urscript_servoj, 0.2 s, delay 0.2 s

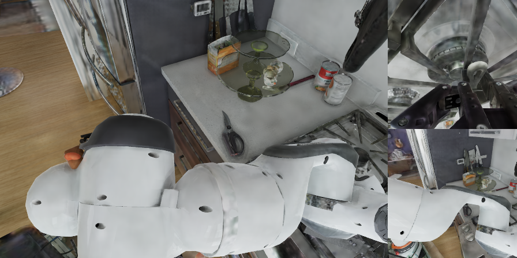R joints 60 -33 -111 -122 12 137 -81, 430 -402 67, 51 33 -80, -33 93 17, 18. Camera -89 -359 779, 52 41 -75, 62 -78 0
servoj([1.0501, -0.5726, -1.9345, -2.1377, 0.2088, 2.3906, -1.4082])
rq_move(200)

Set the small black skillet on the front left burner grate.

servoj([1.0481, -0.5692, -1.9323, -2.1364, 0.2091, 2.3832, -1.4041])
rq_move(158)
